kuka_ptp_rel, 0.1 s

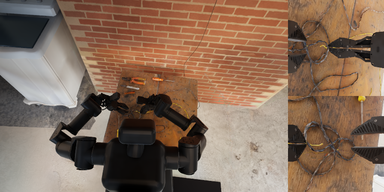R joints -38 -29 56 -106 12 55 70, 421 -4 41, -2 41 -91, 100 5 1, 2. L joints -23 49 -32 -112 7 39 -65, 409 113 87, 6 -64 -77, -99 -11 1, 25. Camera -161 -43 1319, 49 2 -87, 4 -100 0

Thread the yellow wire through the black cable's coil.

R: PTP_REL {A1 -0.11, A2 -0.01, A3 0.15, A4 0.02, A5 0.08, A6 -0.04, A7 0.05}
R: GRIP(0.0)
L: GRIP(24.1)
